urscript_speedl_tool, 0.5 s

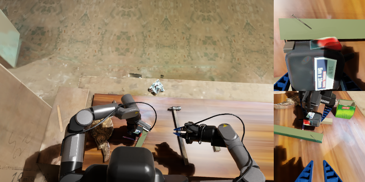R 247 1103 241, -79 59 18, 22 -1 97, 15. L 7 1226 279, 12 96 -25, -43 -18 -89, 67. Camera 1326, 2 91 41, 100 -2 0

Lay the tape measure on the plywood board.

speedl(in_tool([0.003, 0.002, 0.131, 0.19, -0.64, -0.42]), a=5) # right
rq_move(217) # right
speedl(in_tool([-0.098, 0.051, -0.081, 0.03, -0.06, 0.24]), a=5) # left
rq_move(190) # left
